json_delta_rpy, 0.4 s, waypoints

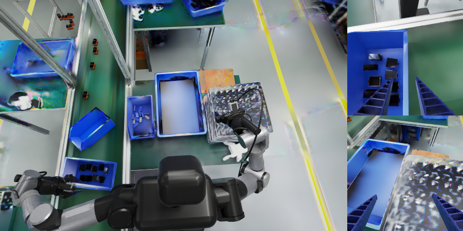R 442 -320 315, 78 22 -58, 26 -96 -1, 103. L 68 541 163, -11 -57 -82, -98 17 1, 44. Camera 75 -1 1278, 34 -2 -94, -7 -100 0

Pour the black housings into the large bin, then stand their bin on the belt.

{"left": {"position": {"x": 0.2, "y": 1.1, "z": -26.6}, "rotation": {"roll": 0.2, "pitch": -0.1, "yaw": 0.1}, "grip": 0.43}}
